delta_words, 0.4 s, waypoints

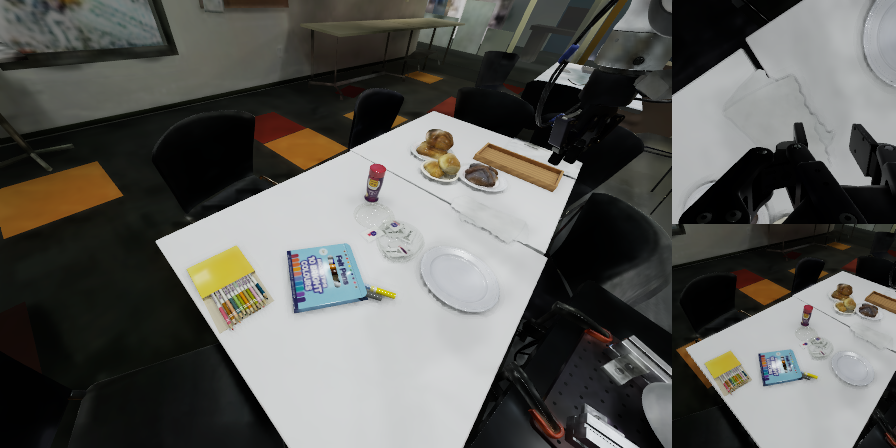R 510 243 475, 6 100 -7, -97 5 -22, 39. Camera 518, 5 71 70, 100 -7 0

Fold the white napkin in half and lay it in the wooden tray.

R right 71 down 105 away 29 tipaway 4 cw 33 tipleft 1 close 1
